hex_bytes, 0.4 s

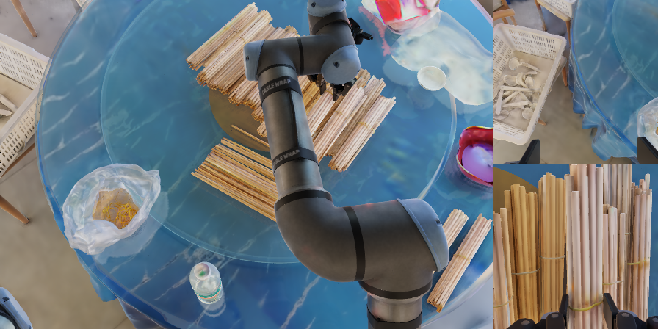R 208 1093 702, 16 98 -7, 80 -17 -58, 35. L -625 818 437, 7 87 49, 98 3 -18, 88. Camera 1223, 0 91 42, 100 0 0

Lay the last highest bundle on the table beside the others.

7D485D80D800800800FFF800800800800800800000
